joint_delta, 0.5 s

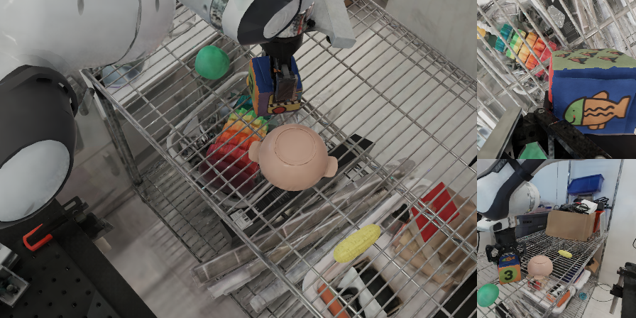R joints 12 63 -4 -66 4 128 -141, 747 114 55, -1 0 -100, -53 -85 1, 75. Camera 342 -249 852, 29 33 -90, 75 -66 0

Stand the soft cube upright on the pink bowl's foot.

R495502502505501505497454
